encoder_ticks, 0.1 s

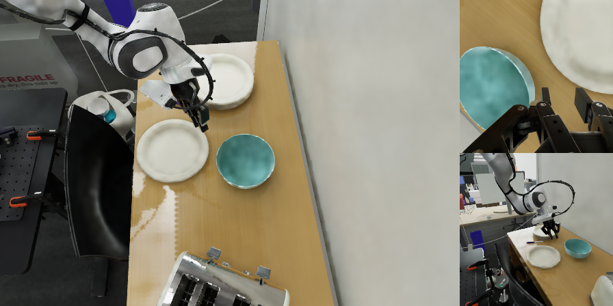R joints 29 35 -20 -113 -26 153 -2, 647 66 119, 23 -34 -91, -55 73 -41, 35. Camera 692 -448 930, 4 46 -89, 100 -7 1
2378,2449,1824,763,1756,3789,2023,35

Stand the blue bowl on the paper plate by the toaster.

2178,2508,1985,935,1913,3697,1767,35
